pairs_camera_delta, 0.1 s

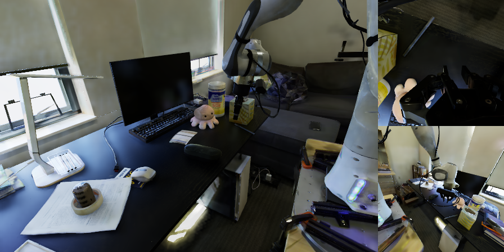R 232 -50 941, -6 87 49, -31 45 -84, 33. Camera 499, -5 -90 -44

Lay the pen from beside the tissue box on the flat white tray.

position x=+46 y=-8 z=+24 rotation rx=+1.5 ry=+19.8 rz=+11.8 grip=-1
